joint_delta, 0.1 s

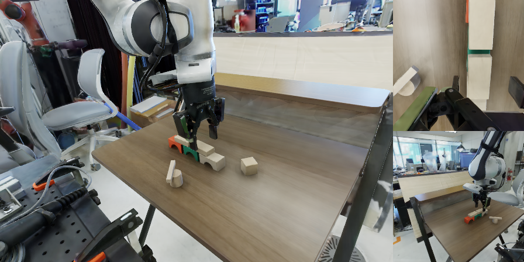R joints 7 37 -10 -112 10 150 82, 607 -27 55, 0 0 -100, 100 -1 0, 66. Camera 283 -398 334, 57 69 -45, 74 -67 -10

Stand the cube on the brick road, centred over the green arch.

R492465464519516442568503
